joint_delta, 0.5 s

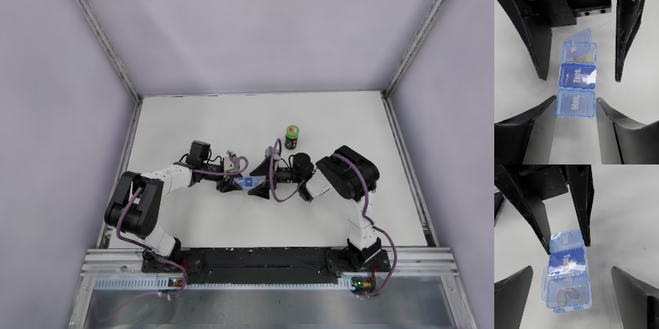R joints 33 120 38 75 -54 10, 267 39 61, 4 100 -6, 96 -6 -28, 87. L joints -19 91 41 -2 58 47, 265 78 69, 4 -90 -43, -100 -5 1, 40. Camera -169 19 955, 50 4 -87, 0 -100 -4

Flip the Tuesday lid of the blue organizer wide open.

R482531546474493498500 L500500500500500500460
